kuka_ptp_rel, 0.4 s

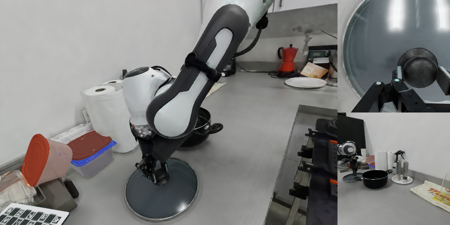R joints 32 46 -2 -98 -1 143 33, 570 331 52, -2 -2 -100, 1 100 -2, 48. Camera 248 597 473, 61 -66 -44, -77 -63 -12

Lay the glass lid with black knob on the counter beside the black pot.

PTP_REL {A1 0.06, A2 -0.07, A3 -0.02, A4 -0.14, A5 -0.03, A6 0.21, A7 0.11}
GRIP(7.5)
